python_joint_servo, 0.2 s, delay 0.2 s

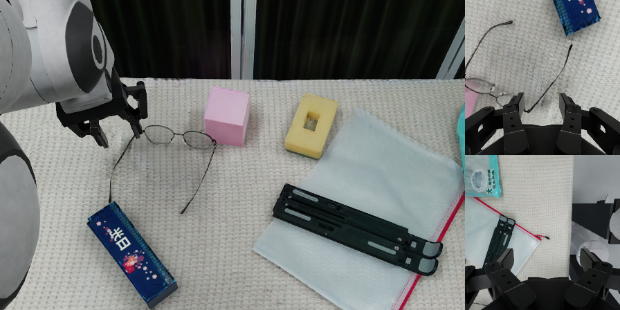R joints 0 -41 -1 -154 -1 112 45, 320 -254 298, -3 -1 -100, -100 -1 3, 85. L joints -3 29 4 -110 -14 135 129, 619 233 88, -3 -14 -99, -29 95 -13, 46. Camera 115 35 807, 54 1 -84, 3 -100 0
right.servo_j([0.002, -0.716, -0.009, -2.695, -0.016, 1.949, 0.780])
right.gripper.move(0.085)
left.servo_j([-0.058, 0.499, 0.067, -1.914, -0.252, 2.365, 2.254])
left.gripper.move(0.046)

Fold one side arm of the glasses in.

left.servo_j([-0.028, 0.551, 0.039, -1.865, -0.273, 2.356, 2.338])
